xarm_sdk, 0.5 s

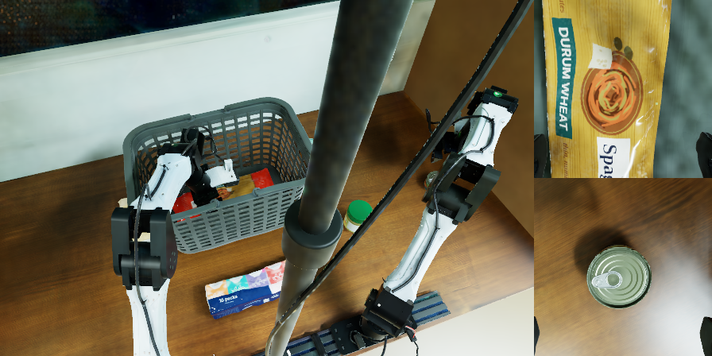R 318 -647 137, 13 -14 -98, -48 -87 6, 104. L 452 38 74, 11 -27 -96, -99 -9 -9, 94. Camera -110 53 886, 57 -18 -80, -31 -95 0
right.set_servo_cartesian([317.9, -647.2, 137.0, 176.5, -10.6, -28.3])
right.set_gripper_position(845)
left.set_servo_cartesian([452.3, 37.9, 73.8, -174.9, -16.1, -86.0])
left.set_gripper_position(764)

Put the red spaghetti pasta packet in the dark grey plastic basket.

right.set_servo_cartesian([317.9, -647.2, 137.0, 176.4, -10.6, -28.3])
right.set_gripper_position(849)
left.set_servo_cartesian([457.9, 45.3, 174.3, -171.7, -26.6, -78.7])
left.set_gripper_position(766)
